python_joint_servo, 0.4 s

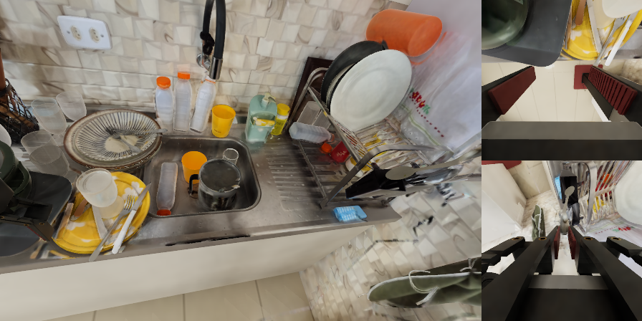R joints 67 61 126 87 -50 96 -19, 314 -340 564, 12 -50 -86, 93 -24 27, 14. L joints 50 72 -95 -113 -47 141 -49, 376 454 263, 0 -1 -100, -3 -100 1, 86. Camera 161 179 721, 62 -29 -73, -20 -96 21
right.servo_j([1.170, 1.063, 2.203, 1.512, -0.876, 1.682, -0.327])
right.gripper.move(0.014)
left.servo_j([0.880, 1.265, -1.652, -1.969, -0.828, 2.467, -0.849])
left.gripper.move(0.086)

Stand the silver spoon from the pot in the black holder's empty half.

right.servo_j([1.145, 1.063, 2.182, 1.557, -0.883, 1.614, -0.294])
right.gripper.move(0.000)
